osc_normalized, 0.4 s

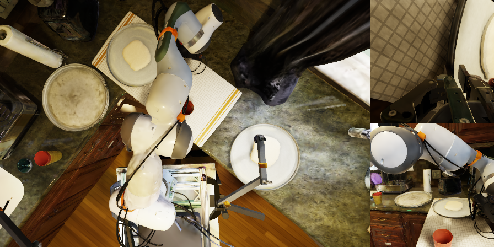R 708 -14 34, -8 66 -74, -9 74 67, 11. Camera 331 -191 900, 0 7 -100, 6 -100 -7

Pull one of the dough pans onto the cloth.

[-0.002, -0.001, -0.002, 0.000, 0.000, 0.000, 0.72]
